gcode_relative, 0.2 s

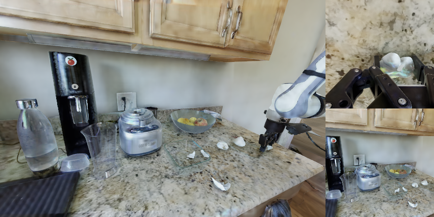R 455 -120 14, 0 0 -100, 2 100 0, 51. Camera 187 621 389, 86 -39 -31, -40 -92 5

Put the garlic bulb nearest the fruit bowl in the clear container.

G91 G1 X0.3 Y0.9 Z30.5 A0.0 B0.0 C0.0 S10.2
